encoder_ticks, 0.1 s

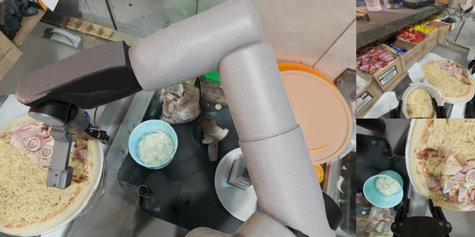R joints 112 22 -117 -91 27 24 69, 431 -54 251, 8 -2 -100, 81 58 5, 44. L joints 73 64 -100 -116 -69 56 -43, 365 421 451, 74 -33 -59, -40 -92 1, 70. Camera 123 -92 885, 29 -25 -92, -67 -74 0
3325,2301,718,1018,2355,2322,2838,44,2876,2773,910,734,1266,2690,1560,70

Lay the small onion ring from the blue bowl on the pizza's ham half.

3341,2387,682,916,2346,2367,2824,45,2876,2773,910,734,1266,2690,1560,70
